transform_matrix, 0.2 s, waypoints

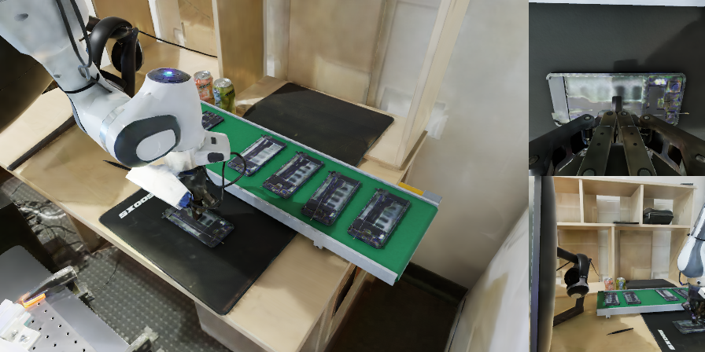R 458 -11 29, 0 0 -100, -1 -100 0, 0. Camera 102 -468 646, 60 44 -67, 59 -81 -1
matrix: 1.000 -0.013 0.001 0.458 -0.013 -1.000 0.004 -0.011 0.001 -0.004 -1.000 0.029; gripper: 0.000

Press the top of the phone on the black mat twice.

matrix: 1.000 -0.023 -0.002 0.460 -0.023 -1.000 0.003 -0.011 -0.002 -0.003 -1.000 0.027
